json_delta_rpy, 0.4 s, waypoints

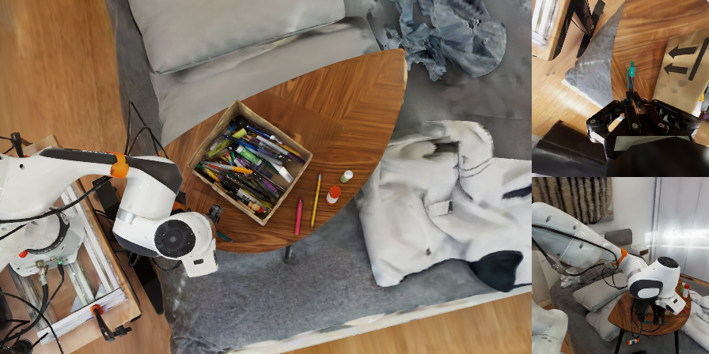R 382 -225 47, 12 8 -99, 85 50 14, 9. Camera 455 -373 1290, 8 16 -98, 88 -48 0

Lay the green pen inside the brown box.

{"arm": {"position": {"x": -4.1, "y": 0.3, "z": 2.9}, "rotation": {"roll": -0.4, "pitch": 0.1, "yaw": -0.1}, "grip": 0.01}}
